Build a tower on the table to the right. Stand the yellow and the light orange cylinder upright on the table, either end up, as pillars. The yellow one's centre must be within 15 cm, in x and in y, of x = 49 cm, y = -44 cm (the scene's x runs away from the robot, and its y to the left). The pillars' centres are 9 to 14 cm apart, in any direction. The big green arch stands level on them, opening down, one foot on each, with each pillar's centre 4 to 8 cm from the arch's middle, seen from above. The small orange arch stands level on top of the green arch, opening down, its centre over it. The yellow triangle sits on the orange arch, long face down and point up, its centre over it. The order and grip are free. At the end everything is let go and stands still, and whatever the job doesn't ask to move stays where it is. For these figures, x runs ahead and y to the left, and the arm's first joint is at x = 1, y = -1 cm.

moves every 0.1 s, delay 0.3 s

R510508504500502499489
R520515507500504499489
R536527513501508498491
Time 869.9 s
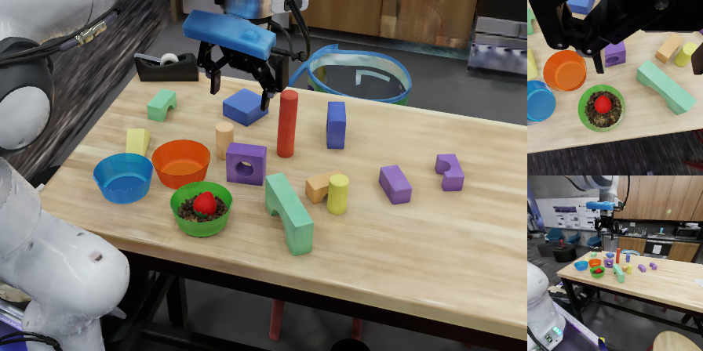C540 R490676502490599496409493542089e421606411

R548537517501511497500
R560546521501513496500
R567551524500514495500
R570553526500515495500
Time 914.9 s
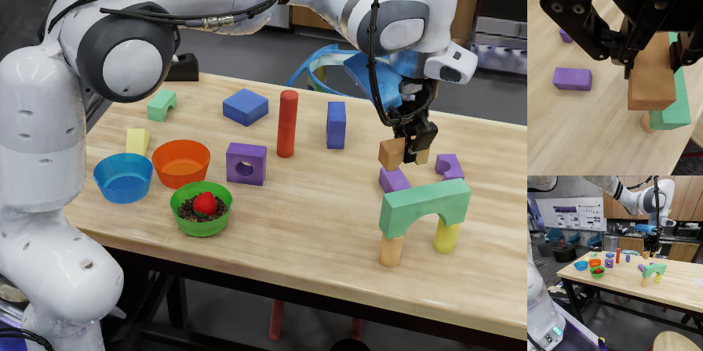C540 R562697495500600500469500595036e453612445

R515519496
R511519500
R509514503
R509508504
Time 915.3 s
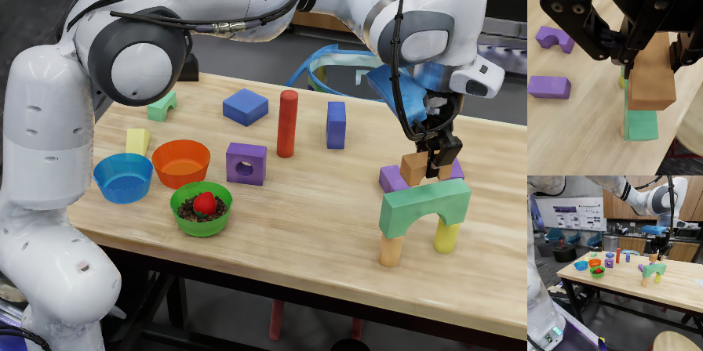C540 R569699488500600498471501596036e457614446

R509505504503499498490
R509503504503499498490
R509502504503499498490
R509502504502499498490
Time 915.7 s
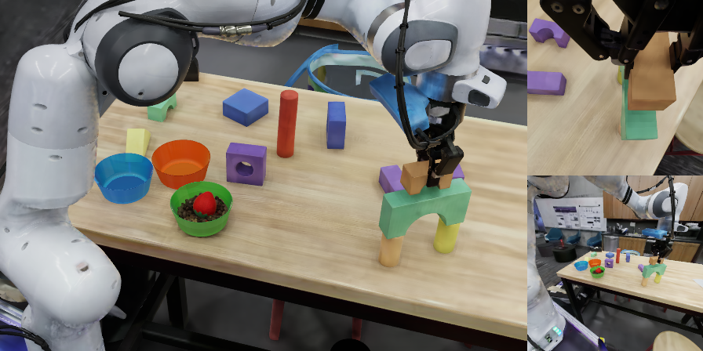C540 R569702487498600497471502596036e459615448

R508503503
R506503502
R503502502
hold
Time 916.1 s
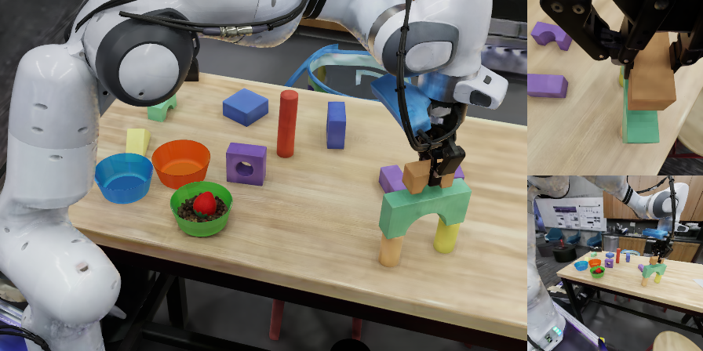C540 R570702488499600499470501595036e459615448

hold
hold
hold
hold
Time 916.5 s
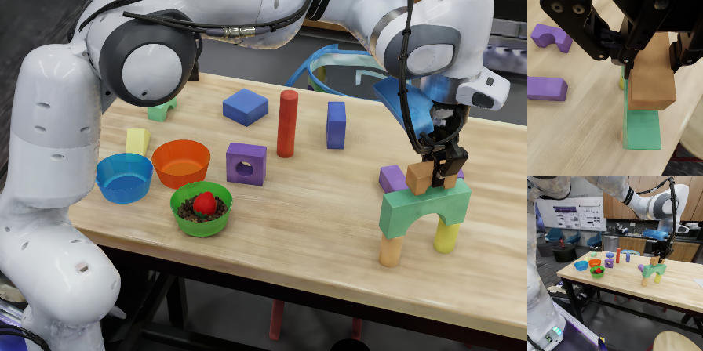C540 R571703488500600499470501595036e460616448

hold
R499503500
R499506500
R500508500
R500511500
R500512500
R499510500
R498508499
R498505499
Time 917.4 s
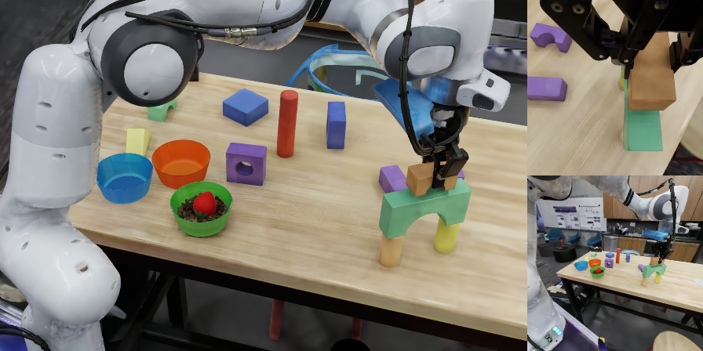C540 R572704488500600499470501595036e460616449

R497503499
R497503499
R497503499
R497503499
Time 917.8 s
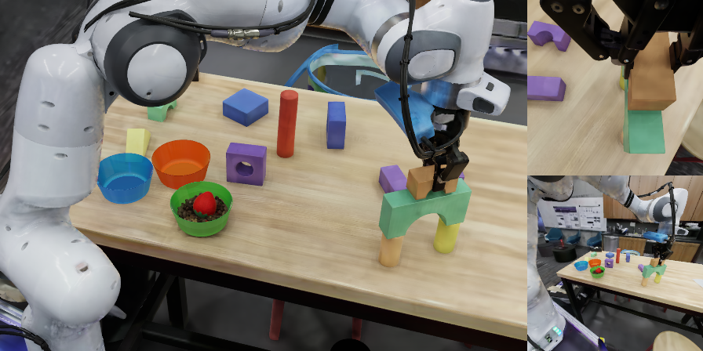C540 R572706489500600499470501595036e461617449

R497501499
R497500500
R497498500
R498498500
R498498500
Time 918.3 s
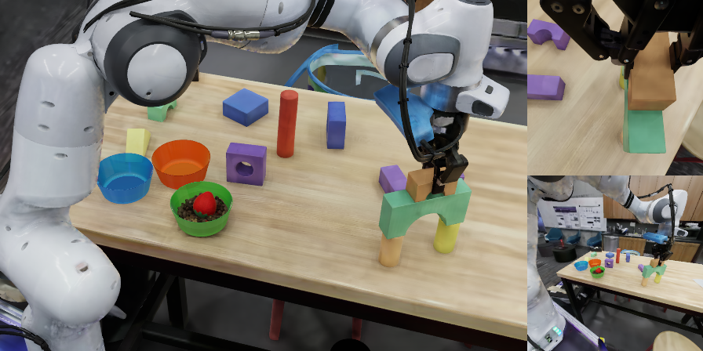C540 R572707488500600499470501595036e461617449

R498498500
hold
hold
hold
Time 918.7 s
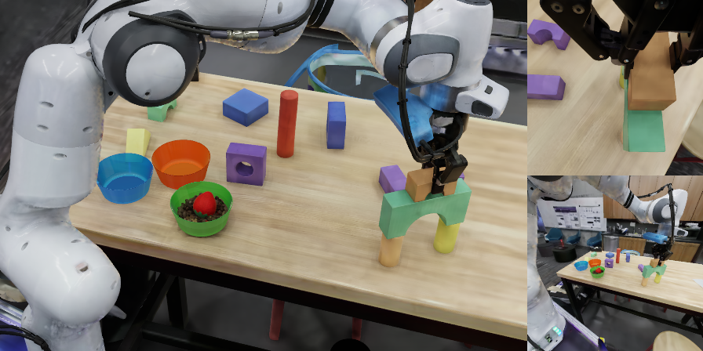C540 R572707488500600499470501595036e461616449

hold
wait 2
R501500500500500500540
R501500500500500500540
R501500500500500500540
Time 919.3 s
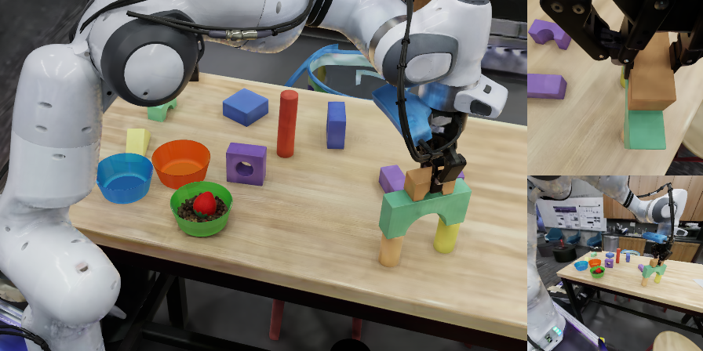C540 R571707488500600500470500595036e460616449

R501500500500500500534
R501486500500500500525
R501473500500500500515
R489458507500498500506
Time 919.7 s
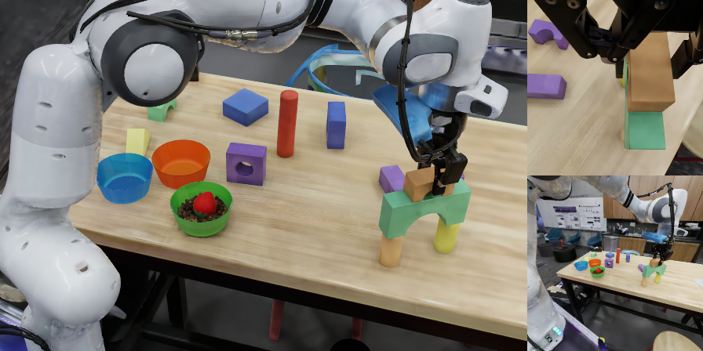C540 R571707488500600500470500595058e460616449

R476448512
R453459524498492501500
R435473532497487501500
R421493537496484501500
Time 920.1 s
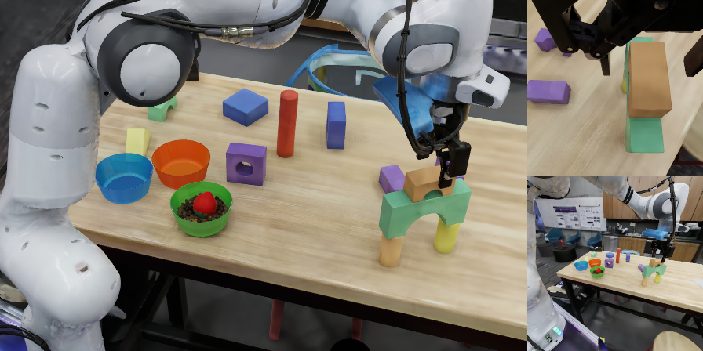C540 R571700490501600502469499595078e458615447

R414507537496483501500
R414515534496483500500
R417517532497483499500
R420518532497483498500
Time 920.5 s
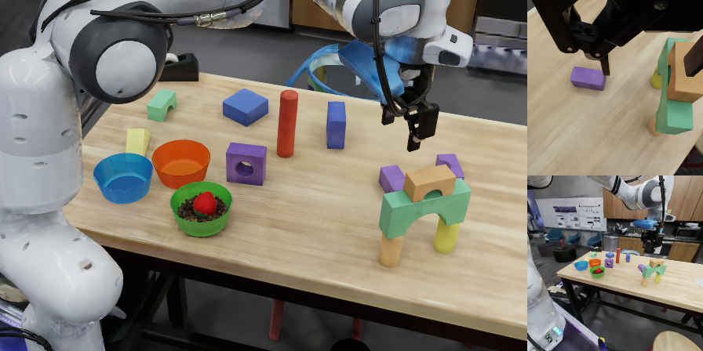C540 R555692502500600503456497590078e450610443

R422517532498483498500
R423517532498483498500
R425516532498483497500
R426516533498483497500
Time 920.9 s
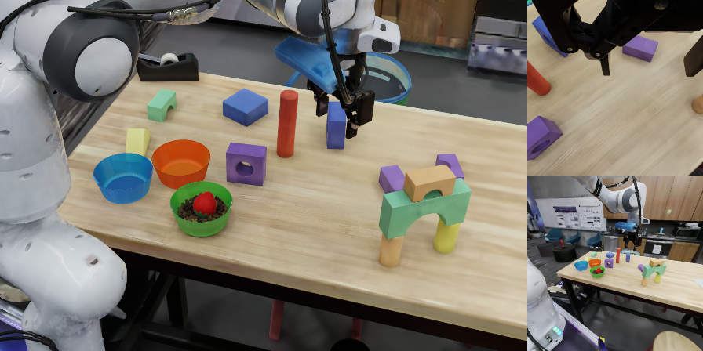C540 R529697515498600502438498579078e440607438

R428516534499483497500
R429516535499483497500
R430516536499483497500
R430515537499483497500
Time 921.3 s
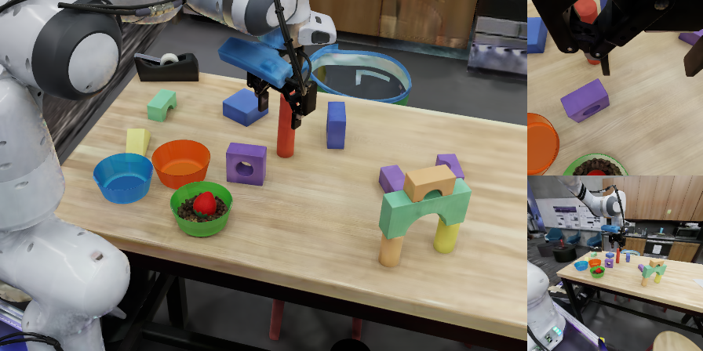C540 R504702528498600501424498564078e435606435

R430515538499483498500
R431516539499483498500
R432517541499484498500
R432520544499484498500
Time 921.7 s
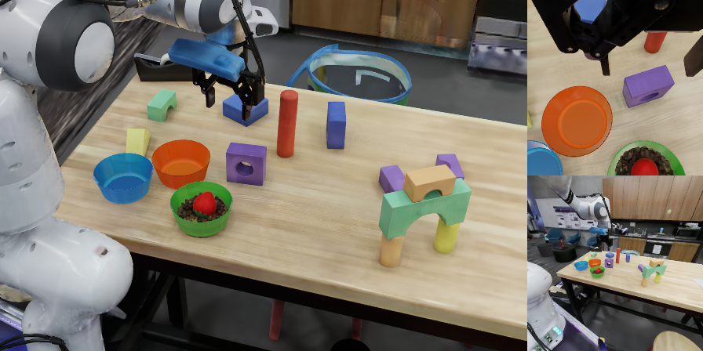C540 R480706540498600501412498547078e431605436

R432521546499484499500
R437523546498484499500
R443523546498485499500
R455525541498488499500
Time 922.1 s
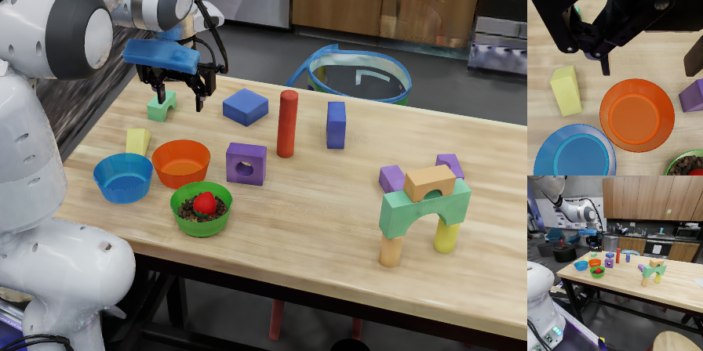C540 R456711551499600501404499529078e429606440

R466526537499490498500
R480527529499494498500
R490527522499497498500
R498519516499499498500
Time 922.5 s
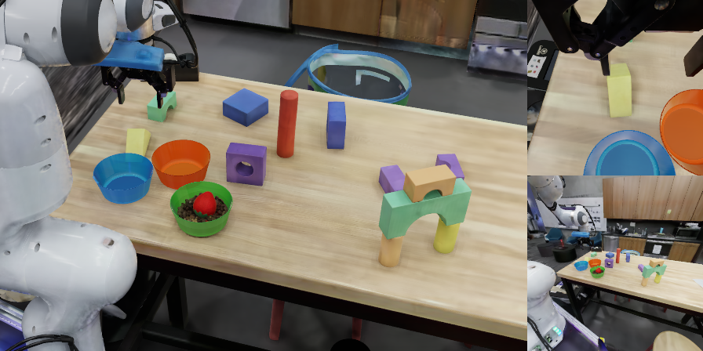C540 R436717561498600501401498513078e428608448

R503511512
R504505510499500497500
R505501509499500497500
R504501508499500497500
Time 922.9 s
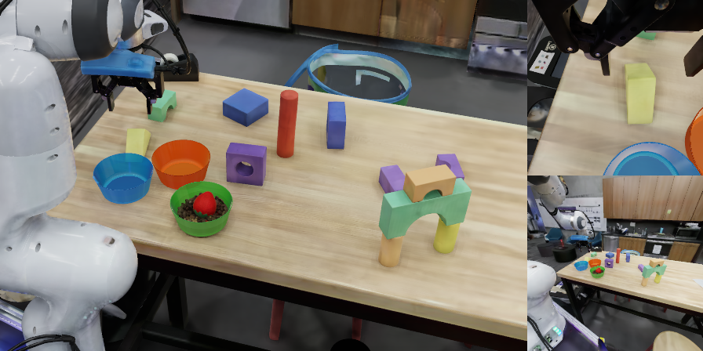C540 R431724565498600501400497509078e429610454

R503502506
R503503503
R502502501
R502501499
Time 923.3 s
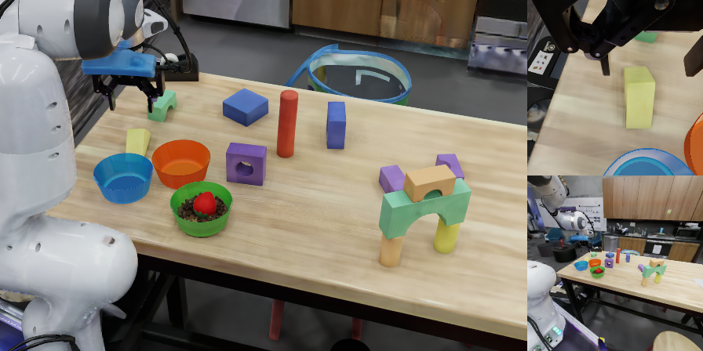C540 R431724567499600501400499508078e429611456

R501499498
R500498497
R500498497
R499499497
